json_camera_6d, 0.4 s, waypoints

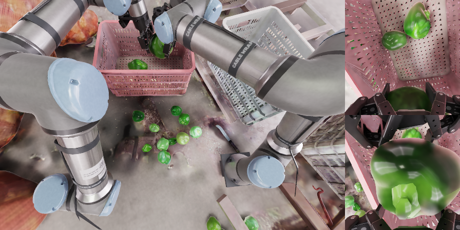R -15 -323 718, -18 38 90, 37 -83 43, 87. L -114 -358 746, 18 47 86, 21 -88 43, 74. Camera 905, 6 -31 -95
{"right": {"position": [-0.015, -0.323, 0.718], "rotation": [-0.911, -0.413, -0.009, 0.371, -0.826, 0.426], "gripper": 0.087}, "left": {"position": [-0.114, -0.358, 0.746], "rotation": [-0.960, -0.104, 0.260, 0.212, -0.877, 0.432], "gripper": 0.074}}

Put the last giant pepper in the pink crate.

{"right": {"position": [-0.013, -0.326, 0.871], "rotation": [-0.923, -0.383, -0.018, 0.339, -0.838, 0.428], "gripper": 0.087}, "left": {"position": [-0.107, -0.356, 0.900], "rotation": [-0.958, -0.072, 0.277, 0.190, -0.884, 0.426], "gripper": 0.074}}
